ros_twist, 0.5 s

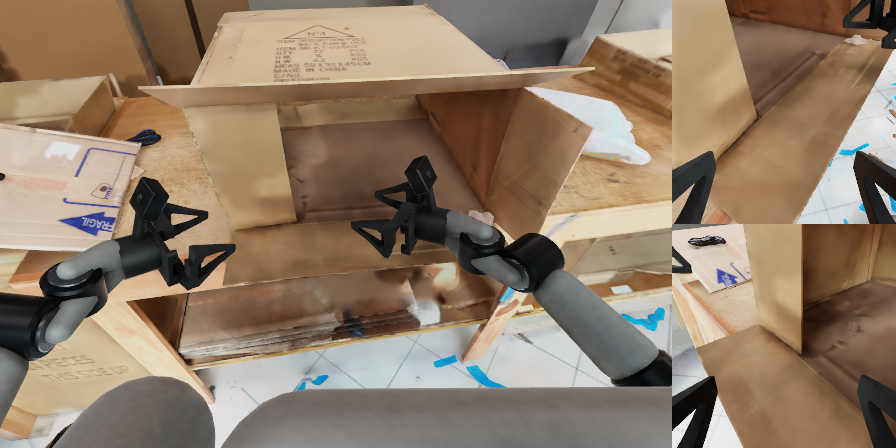R 484 4 147, 49 86 -17, 87 -50 -2, 89. L 428 258 155, 64 -71 -29, -75 -65 -5, 89. Base. Camera 64 59 541, 70 1 -71, 0 -100 -1

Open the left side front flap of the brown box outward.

right_twist: {linear: {x: 0.039, y: 0.107, z: 0.019}, angular: {x: -0.02, y: -0.01, z: -0.03}}
right_gripper: {position: 0.090}
left_twist: {linear: {x: -0.030, y: 0.107, z: 0.001}, angular: {x: -0.02, y: 0.02, z: 0.18}}
left_gripper: {position: 0.088}
cmd_vel: {linear: {x: 0.000, y: 0.000}, angular: {z: 0.003}}
